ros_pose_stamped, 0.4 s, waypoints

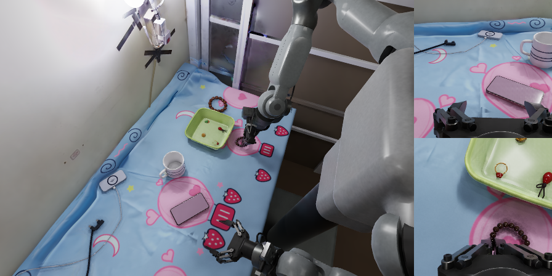R 323 -199 27, 20 6 -98, 31 -95 0, 6. L 302 211 129, 82 -12 -57, -15 -99 0, 89. Camera 266 370 979, 19 -49 -85, -93 -37 1
right_pose: {position: {x: 0.3231, y: -0.1986, z: 0.0265}, orientation: {x: -0.982, y: -0.159, z: -0.105, w: 0.015}}
right_gripper: {position: 0.0063}
left_pose: {position: {x: 0.3024, y: 0.2106, z: 0.1286}, orientation: {x: 0.882, y: -0.066, z: 0.465, w: 0.033}}
left_gripper: {position: 0.0894}

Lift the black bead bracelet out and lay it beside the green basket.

right_pose: {position: {x: 0.3212, y: -0.1993, z: 0.0125}, orientation: {x: -0.982, y: -0.158, z: -0.100, w: 0.014}}
right_gripper: {position: 0.0213}
